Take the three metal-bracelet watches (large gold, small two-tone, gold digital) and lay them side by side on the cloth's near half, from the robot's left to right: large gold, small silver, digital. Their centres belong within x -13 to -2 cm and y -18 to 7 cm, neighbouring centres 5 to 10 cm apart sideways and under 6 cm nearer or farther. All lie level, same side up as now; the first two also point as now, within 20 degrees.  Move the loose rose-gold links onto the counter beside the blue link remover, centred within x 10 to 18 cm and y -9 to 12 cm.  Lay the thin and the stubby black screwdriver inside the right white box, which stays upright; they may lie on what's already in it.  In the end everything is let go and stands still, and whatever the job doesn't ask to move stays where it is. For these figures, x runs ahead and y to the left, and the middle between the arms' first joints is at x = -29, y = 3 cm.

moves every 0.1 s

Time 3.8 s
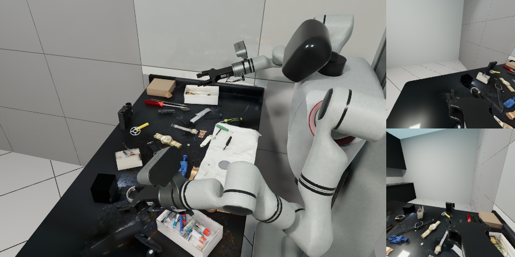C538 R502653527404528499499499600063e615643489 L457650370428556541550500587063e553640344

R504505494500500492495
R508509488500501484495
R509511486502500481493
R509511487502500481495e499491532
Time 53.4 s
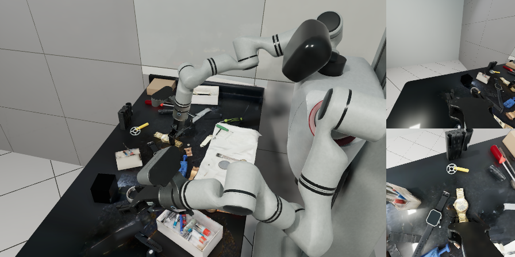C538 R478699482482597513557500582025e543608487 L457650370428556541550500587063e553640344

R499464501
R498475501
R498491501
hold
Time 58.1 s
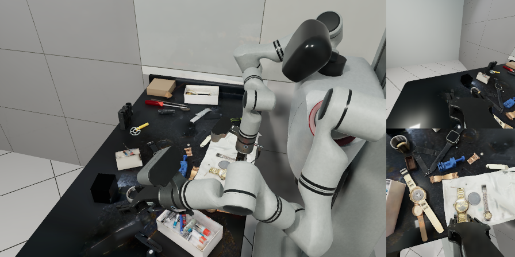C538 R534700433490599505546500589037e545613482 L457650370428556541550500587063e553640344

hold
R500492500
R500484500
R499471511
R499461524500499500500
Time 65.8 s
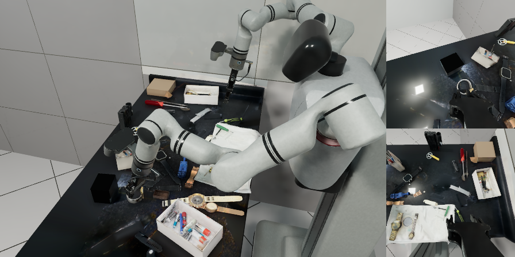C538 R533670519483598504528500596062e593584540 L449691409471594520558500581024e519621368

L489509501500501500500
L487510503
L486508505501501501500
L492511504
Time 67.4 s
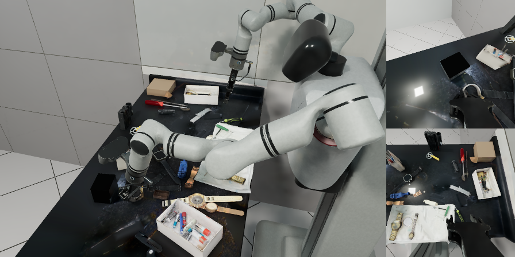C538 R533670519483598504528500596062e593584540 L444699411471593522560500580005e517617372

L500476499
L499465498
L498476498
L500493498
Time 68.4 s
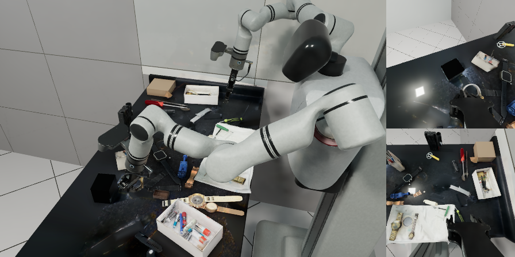C538 R533670519483598504528500596062e593584540 L447688413471593522562501579005e517618370

L533502522500507499495
L520503511500504499495
L519502511500503500495
L525501516500505500495
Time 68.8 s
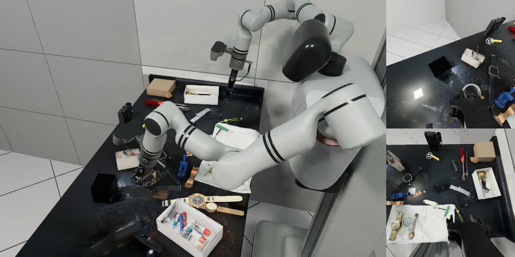C538 R533670519483598504528500596062e593584540 L456688419473593524567500574005e521623370

L533502522500507499495
L519502512500504499495
L519502513500504500495e503503496
L525501516499505500495e504505496
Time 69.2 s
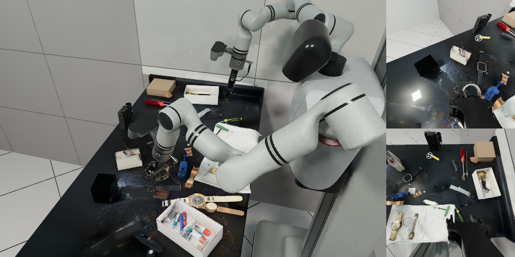C538 R533670519483598504528500596062e593584540 L466689426475593526572500570005e524627371

L531500521500507500495
L518500512500504500495
L519501512500504500495
L525501517500505500495e501501499
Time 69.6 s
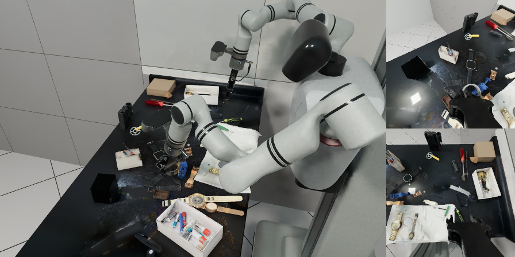C538 R533670519483598504528500596062e593584540 L473688431476593527575501566005e527629371

L532501523500506499495e500500499
L517500512499504500495
L517499512500504500495
L526500518500506500495
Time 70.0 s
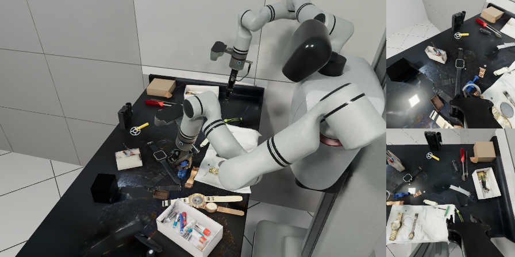C538 R533670519483598504528500596062e593584540 L484688438479593529580500560005e527629372

L532500522500507500495e499498503
L519500513500504500495e493494497
L516499513500505501495
L522499516500505501495
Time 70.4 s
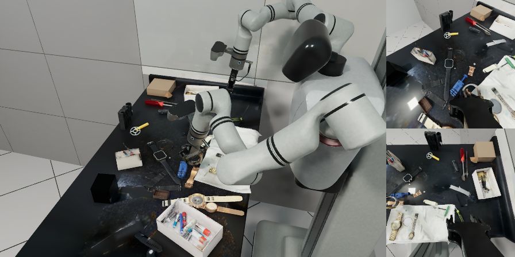C538 R533670519483598504528500596062e593584540 L494689445480593530584500554005e526628373

L532499523500507500495
L519500514500504500495e492492503
L518499514500504500495e489489502
L521498516500506501495
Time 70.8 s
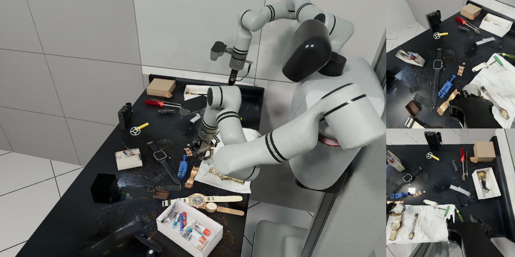C538 R533670519483598504528500596062e593584540 L503689451483594531587500549005e525627376

L531498523500508500495
L520500514500505500495
L518500513500504500495e492489507
L524500517500504500495e490486511
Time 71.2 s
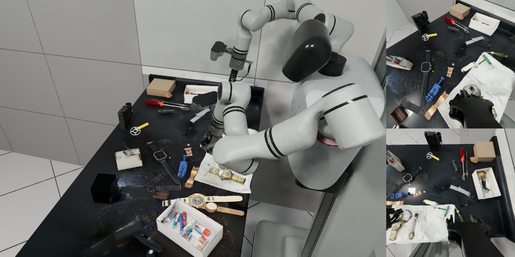C538 R533670519483598504528500596062e593584540 L513688458485594532590500543005e525625380

L530498523500508501495
L518499514500505501495
L520501514501504500495
L524503517500505500495e497488515
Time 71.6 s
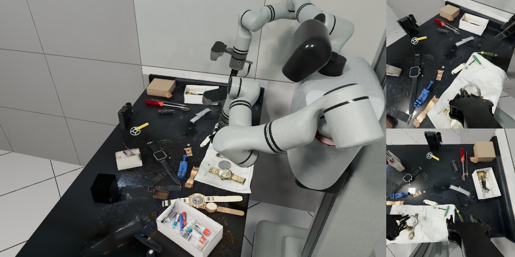C538 R533670519483598504528500596062e593584540 L522689464487594533593500537005e525623385

L530504521500506500495e496484520
L515501513500504501495
L510508508
L511514508
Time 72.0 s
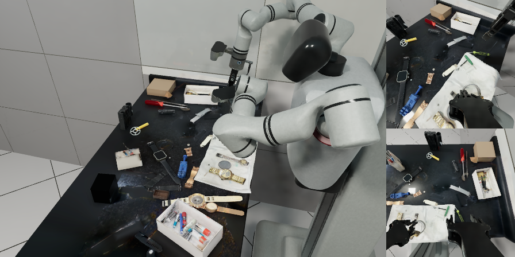C538 R533670519483598504528500596062e593584540 L529691469488594533594500533005e525619391

L513514508500502500495e498492508
L510511507e494487507
L505508506
L503506504
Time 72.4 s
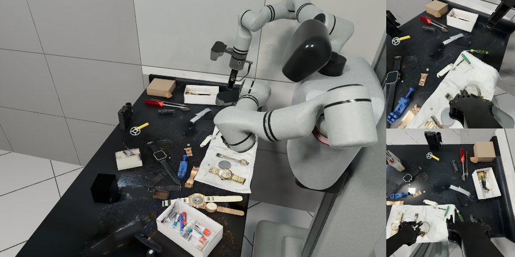C538 R533670519483598504528500596062e593584540 L532696472489594533595500532005e525617393

L503506502
L501507501e494489503
L501508500e492487503
L498504501
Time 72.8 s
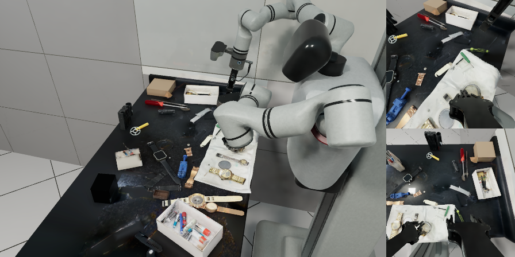C538 R533670519483598504528500596062e593584540 L533698472489594534595500532005e524615395

L499502501
L500502500
L500500500500500500514e494488503
L500498501500500500514e493485504
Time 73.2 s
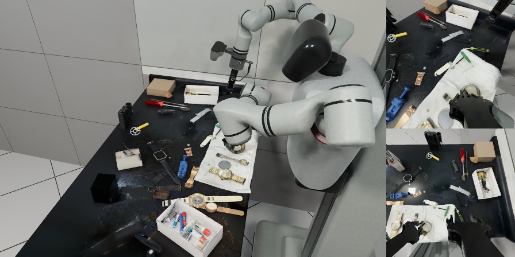C538 R533670519483598504528500596062e593584540 L533699472489594533595500532011e523613395

L498497501501501501511
hold
hold
hold
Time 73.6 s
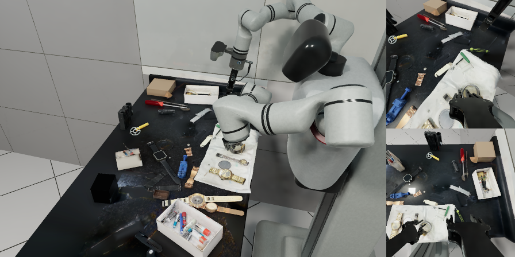C538 R533670519483598504528500596062e593584540 L533698472489593534595500531018e522611395

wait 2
L499489500
L499478500
L496466495
L492460488
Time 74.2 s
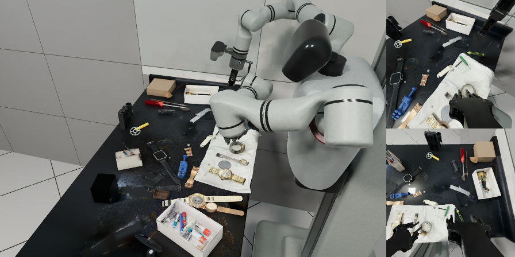C538 R533670519483598504528500596062e593584540 L533688471489593534595500531018e518606394

L485469479499500500514e481478483
L482480473499500500514e482484475
L483487474499499500509
L484487474500499500512
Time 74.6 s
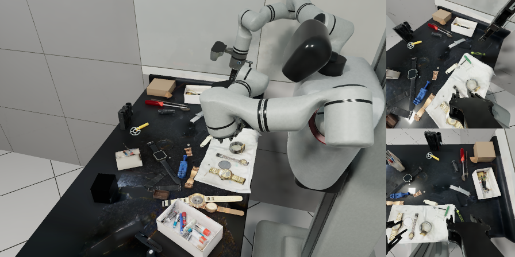C538 R533670519483598504528500596062e593584540 L526680461489593534595500531033e512600385

L484486473500500500511
L484488474500499500507
L484487475500499500511
L485487474500500500510
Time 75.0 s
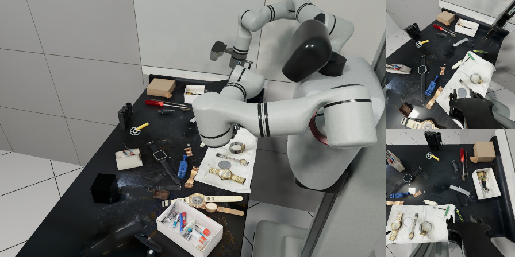C538 R533670519483598504528500596062e593584540 L520674451489593534595500531048e508597374

L485488475500499500507
L491493484
L493495488499500500511e500501487
L494494488500501499510e500501487
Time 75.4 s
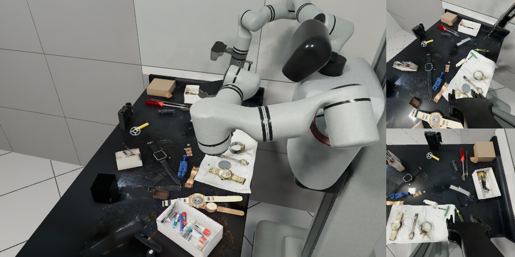C538 R533670519483598504528500596062e593584540 L516671444489593534595500531058e507595366

L493494487500499499506
L494495490
L497496493
L497497493
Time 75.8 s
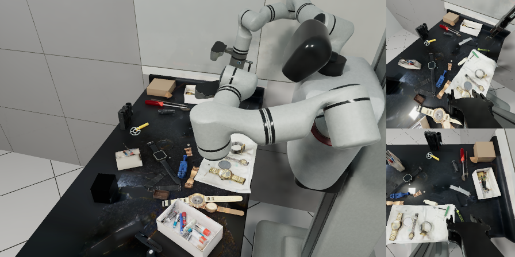C538 R533670519483598504528500596062e593584540 L514669440489593534595500532061e507594362

L497497493
L497497494
L497497494
L498497496
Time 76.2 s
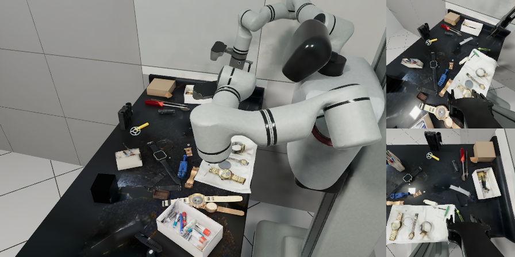C538 R533670519483598504528500596062e593584540 L512668438489593534595500532061e507593359

L499498498
hold
hold
hold
